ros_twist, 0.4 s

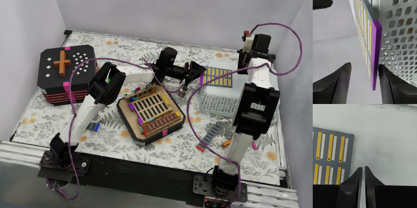R 482 -350 163, 70 9 -71, 13 -99 1, 3. L 477 -189 117, 4 -97 -23, 0 23 -97, 33. Camera -328 -114 988, 56 9 -82, 17 -98 1

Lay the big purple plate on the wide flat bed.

right_twist: {linear: {x: 0.000, y: 0.000, z: 0.000}, angular: {x: 0.00, y: 0.00, z: 0.00}}
right_gripper: {position: 0.002}
left_twist: {linear: {x: -0.001, y: 0.000, z: -0.003}, angular: {x: 0.00, y: 0.00, z: 0.00}}
left_gripper: {position: 0.034}
